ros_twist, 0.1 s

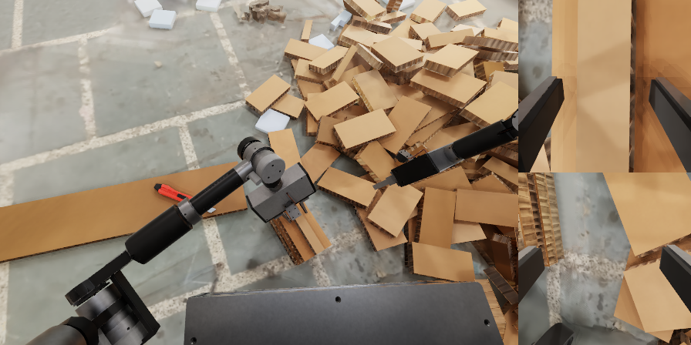R 440 -220 234, -1 37 -93, 37 -86 -35, 61. L 384 13 157, -24 -42 -88, -42 86 -29, 45. Camera 230 137 822, 40 -4 -92, -5 -100 2

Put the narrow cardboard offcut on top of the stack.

right_twist: {linear: {x: 0.000, y: 0.000, z: 0.000}, angular: {x: 0.00, y: 0.00, z: 0.00}}
right_gripper: {position: 0.061}
left_twist: {linear: {x: 0.000, y: 0.000, z: 0.000}, angular: {x: 0.00, y: 0.00, z: 0.00}}
left_gripper: {position: 0.045}
